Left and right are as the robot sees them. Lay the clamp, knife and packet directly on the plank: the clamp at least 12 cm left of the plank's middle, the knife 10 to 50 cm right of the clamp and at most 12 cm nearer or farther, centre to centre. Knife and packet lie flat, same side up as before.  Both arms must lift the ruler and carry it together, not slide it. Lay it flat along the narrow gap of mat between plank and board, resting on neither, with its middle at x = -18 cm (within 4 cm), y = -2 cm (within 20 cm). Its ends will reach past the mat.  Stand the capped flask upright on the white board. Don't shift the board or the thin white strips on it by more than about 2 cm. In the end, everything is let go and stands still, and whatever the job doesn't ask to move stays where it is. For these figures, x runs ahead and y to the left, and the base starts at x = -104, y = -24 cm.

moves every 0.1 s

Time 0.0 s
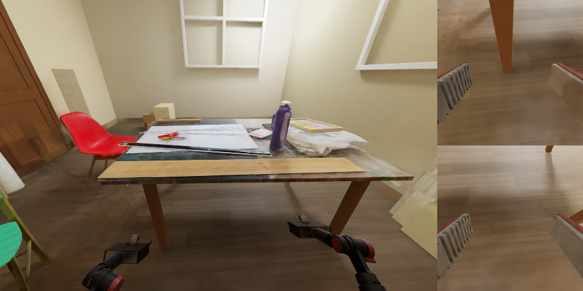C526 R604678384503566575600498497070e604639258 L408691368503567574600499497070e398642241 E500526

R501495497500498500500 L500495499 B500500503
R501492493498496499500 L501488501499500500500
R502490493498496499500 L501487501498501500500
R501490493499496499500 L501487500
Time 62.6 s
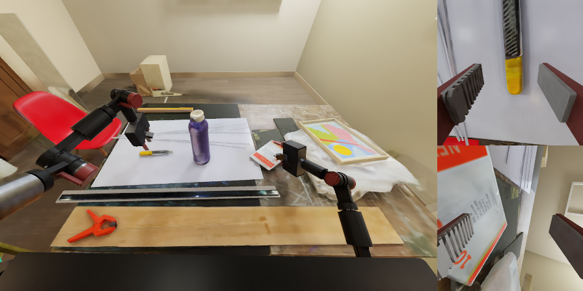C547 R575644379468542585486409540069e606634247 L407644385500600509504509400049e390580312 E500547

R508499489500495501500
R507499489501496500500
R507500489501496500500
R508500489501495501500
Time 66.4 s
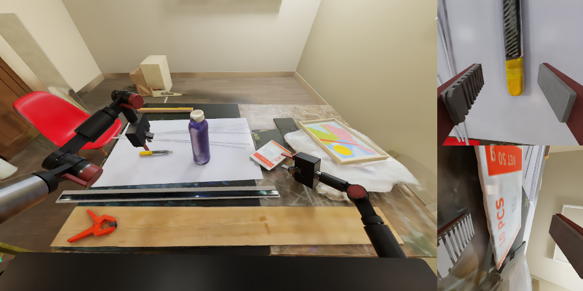C547 R582651366451540578478408533069e625630237 L407646385500600510504510401049e392583312 E500547

R501503498 L501514499500497500500
R501503498 L501512500
R501502499 L501507500
R501502499e507497501 L500506500500498500500
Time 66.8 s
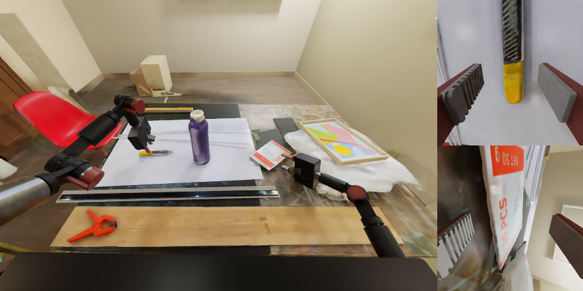C547 R582652366451539578479408533069e625630237 L407650385500600510507510401049e393585311 E500547

R501502499e508496500 L500508501
R501502499 L500508501500498500500
R501502499 L501507500
R501502499 L501507500
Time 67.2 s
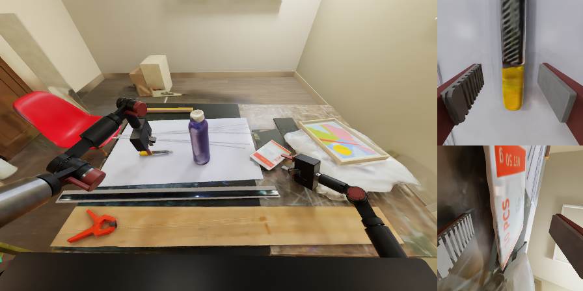C547 R583653365451539578479408533069e626629236 L407653385499600510509510401049e394586311 E500547

R500502499 L500507500
L500506500
R501501500e507496501 L501505500500500500495
R501501500e509496501 L500504500500500500495
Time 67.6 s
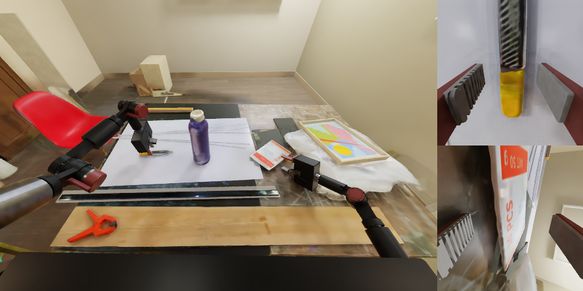C547 R583653365451539578479408533069e627628236 L408656385499600510510510401046e394586310 E500547

R501501499 L500504500
L500504500
R501501500 L500504500
R501501500 L500504500
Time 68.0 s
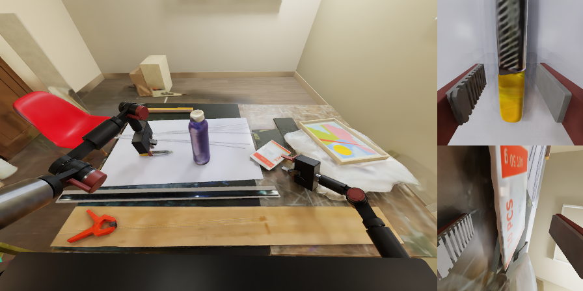C547 R583653365451539578479408533069e628628236 L407658385499600510510510401045e394587310 E500547

L500502500
R500501500 L500502500
Re507496501 L500503500
R501501499e509496501 L501503500
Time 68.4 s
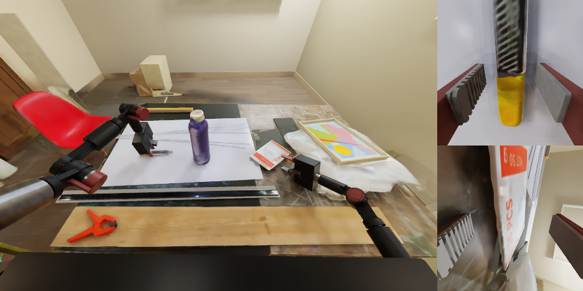C547 R583653365451539578479408533069e629627236 L407659385499600510510510401045e394587310 E500547

L501503501
R500502499 L500504500
R500502499 L500504500
L500503500
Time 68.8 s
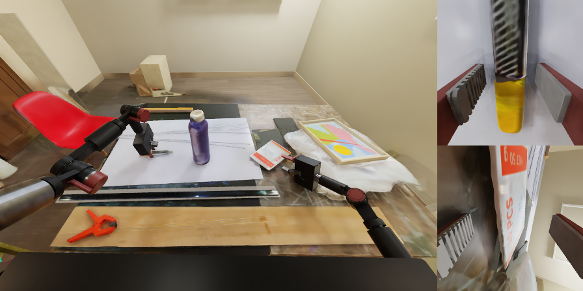C547 R583653365451538578480408533069e630627236 L408661385500600510510510401045e395588310 E500547

hold
hold
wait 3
R500499500 L500500500500500500495
R499498500 L499500500500500500495
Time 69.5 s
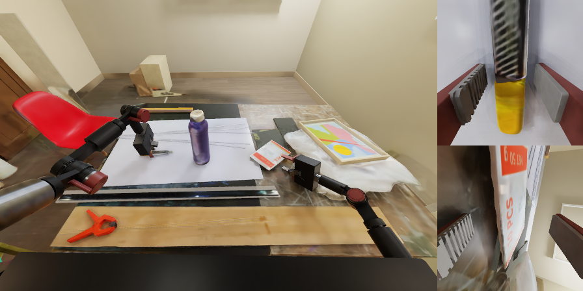C547 R583653365451539578479408533069e630627236 L408661385499600510510510401042e395588310 E500547

R499497501 L500500500500500500493
R499495501 L500500500500500500493
R499497500 L500500500500500500493
L500500500500500500493
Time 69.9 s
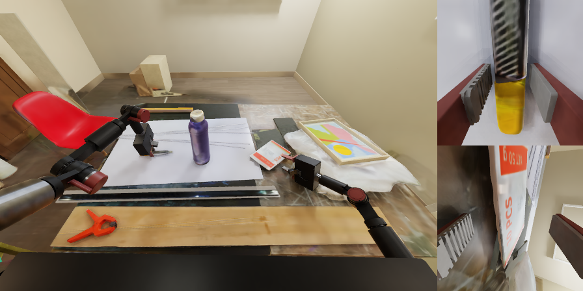C547 R583653365451539578479408533069e631627236 L408661385499600510510510401032e395588310 E500547

R498500504 L500500500500500499493
R496500507 L500500500500500500493
R496500508e502498510 L500500500500500500493
R495500509e503497511 L500499500500500500493
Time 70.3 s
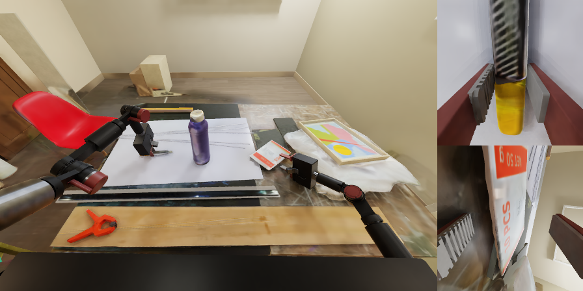C547 R581653368451540577478408533069e630627239 L408661385500599510509510401027e395588310 E500547

R495500508 L500499500500500500495
R495499508 L500500500500500500495
R495499509 L500500500500500500506
R495499509
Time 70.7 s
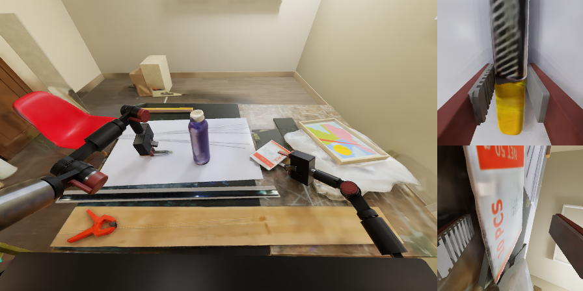C547 R580653372451540578478408533069e629627243 L408661385500599510509510401027e395588310 E500547

R496500508
R496500508
R495499509
R495499509
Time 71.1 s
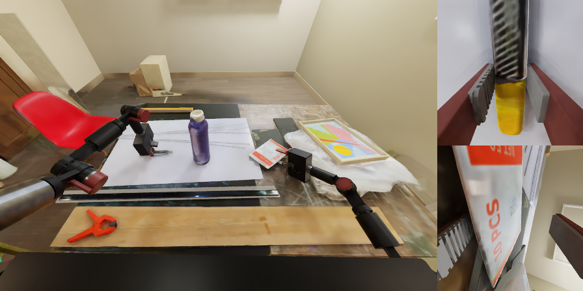C547 R578653376451539578478408533069e628627246 L408661385500599510509510401027e395588310 E500547

R497500505500499501495
R499500501500500501495
R500499500499500500493
R500499500500500500493
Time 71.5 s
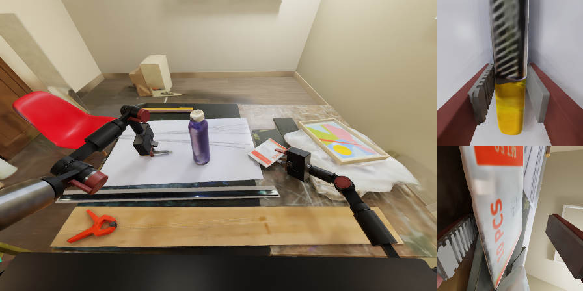C547 R578653376451540577478408533061e627627248 L408661385500599510509510401027e395588310 E500547

R500500500500500500493
R500500499500500501493
R500499500500500501493
R500500500500500500493
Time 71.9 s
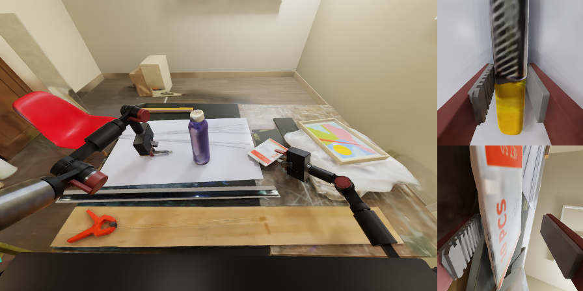C547 R577653376450539577479408533051e627627248 L408661385500599510509510401027e395588310 E500547

R500500500500500500493
R500500500500500500493
R500500500500500500493
R500500500500500500493
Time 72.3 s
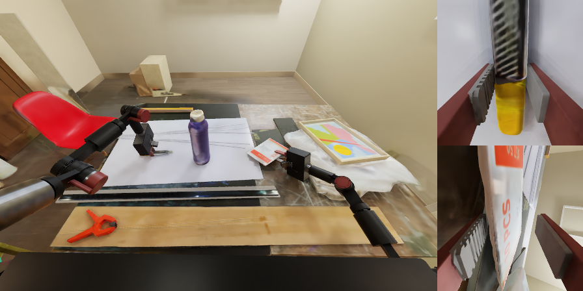C547 R577653376450539577479408533042e627627248 L408661385500599510509510401027e395588310 E500547

R500500500500500500493
R500500500500500500493
R500499500500500500493
R500499500500500500493
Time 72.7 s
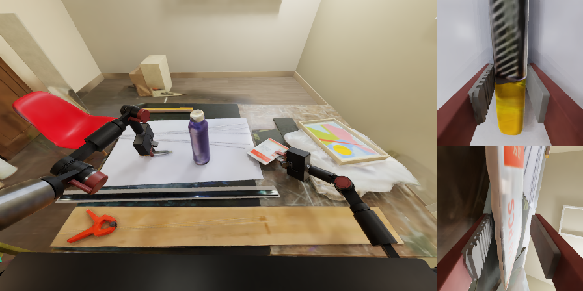C547 R577653376450539577479408533032e627627248 L408661385500599510509510401027e395588310 E500547

R500500500500500500493
R500500500500500500493
R500500500500500500493
R500500500500500500493
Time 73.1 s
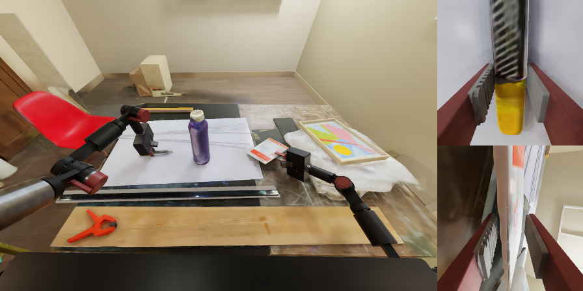C547 R577653376450539577479408533023e627627248 L408661385500599510509510401027e395588310 E500547

R500499500500500500493
R500499500500500500493
R500500500500500500493
R500500500500500500493
